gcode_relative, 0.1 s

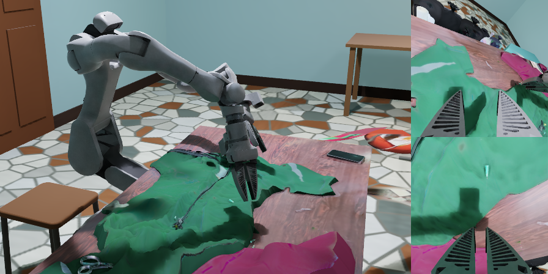R 658 -289 89, 32 -35 -88, 61 78 -9, 23. L 607 36 137, 58 -53 -62, -19 -83 53, 75. Camera 1014 -1666 808, -32 88 -34, 94 34 0

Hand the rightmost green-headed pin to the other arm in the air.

T1 G91 G1 X4.3 Y-13.0 Z-0.3 A-0.3 B-0.8 C-1.6 S23.8
T2 G91 G1 X3.9 Y-12.4 Z-1.6 A-0.9 B0.4 C-0.3 S74.8
